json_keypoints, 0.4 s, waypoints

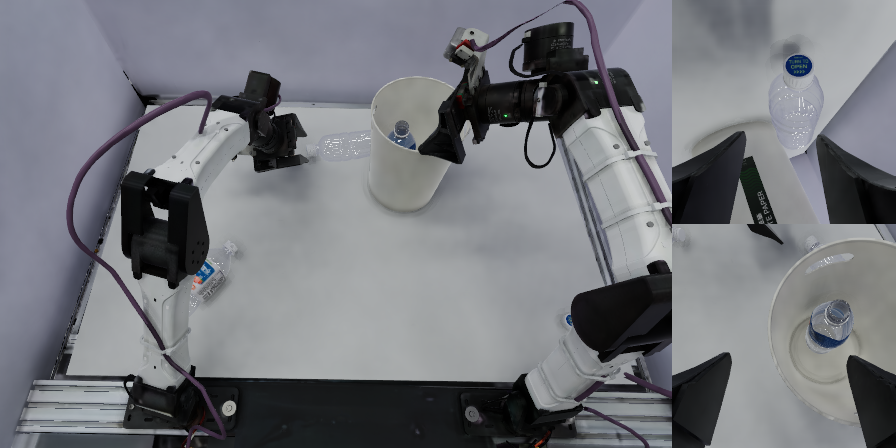R 424 -132 300, 36 78 -51, 90 -43 -2, 93. L 535 116 99, 39 -22 -89, 92 13 37, 54. Camera -27 29 799, 47 0 -88, 2 -100 1
{"right": {"points": [380.1, -225.0, 361.6, 373.1, -107.4, 300.9, 474.5, -156.1, 299.1]}, "left": {"points": [488.2, 142.7, 205.8, 569.5, 120.8, 112.6, 501.1, 110.8, 85.0]}}

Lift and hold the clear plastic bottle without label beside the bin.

{"right": {"points": [380.1, -224.9, 361.8, 372.9, -107.3, 300.9, 474.8, -156.4, 299.0]}, "left": {"points": [493.0, 147.1, 203.2, 576.3, 127.9, 111.1, 508.8, 116.7, 82.3]}}
